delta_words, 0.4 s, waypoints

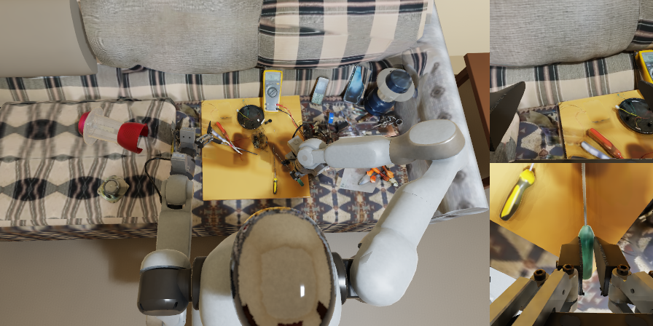R 205 1259 357, -1 100 2, 83 0 56, 13. L -175 1068 518, 13 26 96, 99 1 -14, 98. Camera 1333, 0 95 32, 100 0 0

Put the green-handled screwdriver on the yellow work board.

R left 156 down 7 near 14 cw 30 close 13
